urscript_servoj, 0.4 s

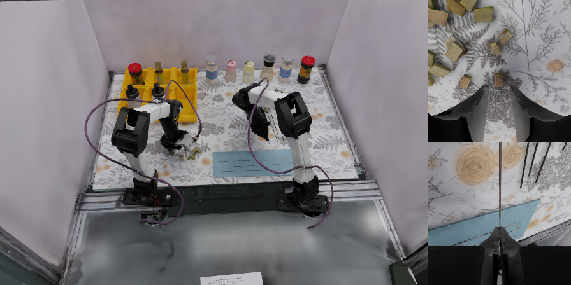R joints 35 119 91 -75 23 26, 283 -170 58, 6 -44 -90, 19 -88 44, 1. L joints -17 86 52 -60 15 103, 218 229 42, -13 -22 -97, -87 49 1, 27. Camera -593 17 1155, 61 3 -79, 4 -100 0
servoj([0.6090, 2.0760, 1.5828, -1.3047, 0.3957, 0.4509]) # right
rq_move(252) # right
servoj([-0.2954, 1.5026, 0.9107, -1.0487, 0.2556, 1.8004]) # left
rq_move(179) # left

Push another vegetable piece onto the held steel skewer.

servoj([0.4037, 2.3632, 2.0253, -1.3474, 0.1175, 0.2691]) # right
rq_move(255) # right
servoj([-0.2800, 1.5238, 0.9146, -1.0383, 0.2511, 1.8199]) # left
rq_move(177) # left
